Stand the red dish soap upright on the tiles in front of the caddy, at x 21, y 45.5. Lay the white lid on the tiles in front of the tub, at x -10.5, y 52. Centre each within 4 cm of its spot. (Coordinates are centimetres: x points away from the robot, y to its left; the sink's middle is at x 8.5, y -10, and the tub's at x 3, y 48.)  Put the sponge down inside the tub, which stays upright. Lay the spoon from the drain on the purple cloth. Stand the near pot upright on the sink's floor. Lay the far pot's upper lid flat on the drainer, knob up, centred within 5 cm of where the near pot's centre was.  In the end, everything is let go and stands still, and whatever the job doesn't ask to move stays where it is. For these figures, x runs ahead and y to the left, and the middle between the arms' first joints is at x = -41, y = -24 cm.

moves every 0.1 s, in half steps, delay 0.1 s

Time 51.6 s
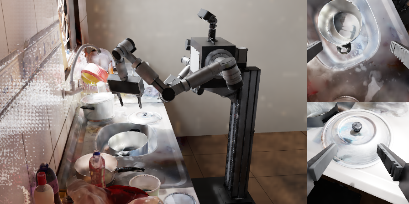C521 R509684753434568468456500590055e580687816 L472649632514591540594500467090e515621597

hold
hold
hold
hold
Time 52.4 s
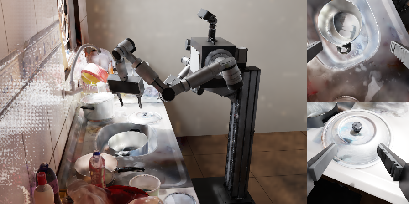C521 R509684753434567468456500590055e580687816 L472649632514591540594500467090e515621597

hold
hold
hold
hold
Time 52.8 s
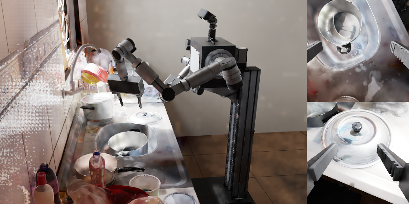C521 R509684753434568468456500590055e580687816 L472649632514591540594500467090e515621597

done
